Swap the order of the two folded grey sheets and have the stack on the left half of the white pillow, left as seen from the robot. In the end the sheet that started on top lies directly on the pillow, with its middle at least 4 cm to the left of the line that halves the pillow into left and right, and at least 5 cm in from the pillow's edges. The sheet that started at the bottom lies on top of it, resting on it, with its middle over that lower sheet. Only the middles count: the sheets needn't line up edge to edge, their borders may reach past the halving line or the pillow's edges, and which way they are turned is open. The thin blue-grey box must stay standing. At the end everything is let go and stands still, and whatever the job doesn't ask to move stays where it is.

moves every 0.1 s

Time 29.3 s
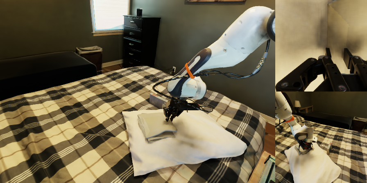C531 R556649415483598495407482469028e603500347

R503498498499500500540
R503498498499500500540
R501498497499500500540
R499491496499500500540
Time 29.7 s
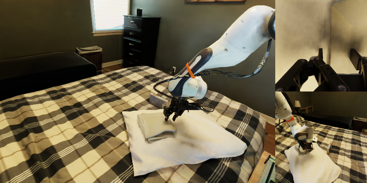C531 R557649415483598495406482470056e603500347

R498484497499500500535
R499467498500500501527
R501453499500500501519
R505437496500500501510
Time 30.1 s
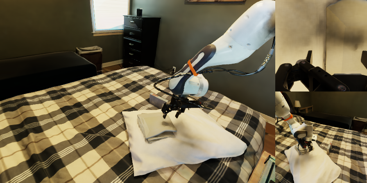C531 R557643414484599495406483469087e605496343

R507427493
R510426489
R511429486
R511442486
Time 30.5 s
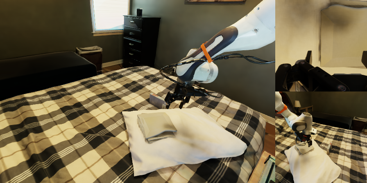C531 R558623412483598495406483469088e614488333

R511453488
R508470492
R505483496
R503492499
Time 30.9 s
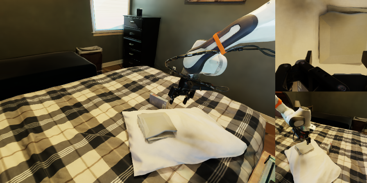C531 R561615409483598495406482469088e620484327

R501496502
R500497503
R499496503
R499496503
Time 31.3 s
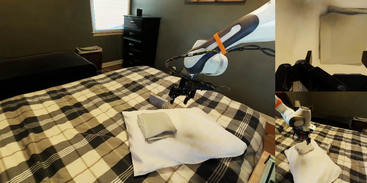C531 R561614409483598495406482470088e620483327

R498497503
R498497503
R498499502
R499500502
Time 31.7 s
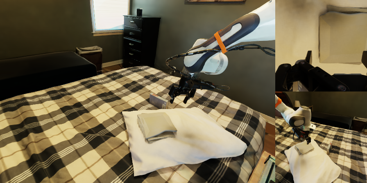C531 R561613409483598495406482470088e620483326

hold
hold
hold
hold
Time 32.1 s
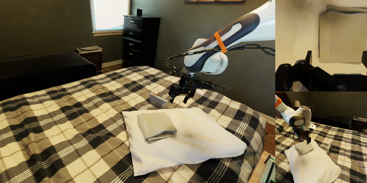C531 R561613410483598495406482470088e620483326

hold
hold
hold
hold
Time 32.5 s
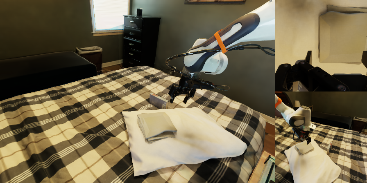C531 R561613410483598495406482470088e620483326

hold
hold
hold
hold
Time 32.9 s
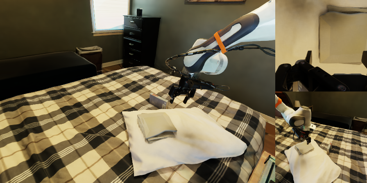C531 R561614410483598494406482470088e620483326

done
